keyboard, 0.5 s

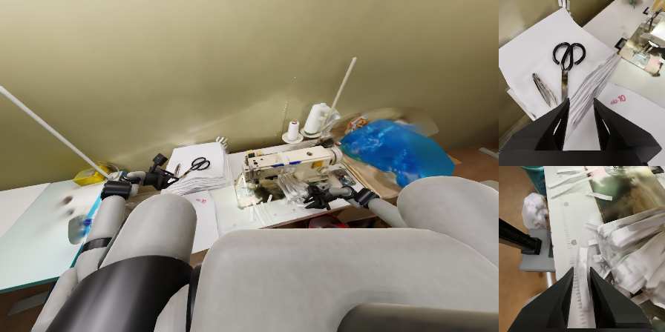R 272 648 329, -67 74 -2, -2 1 100, 26. L -371 522 412, 44 68 58, 79 1 -61, 39. Base. Camera 669, -1 74 68, 100 2 0

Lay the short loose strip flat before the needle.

R> a1 f8 w1
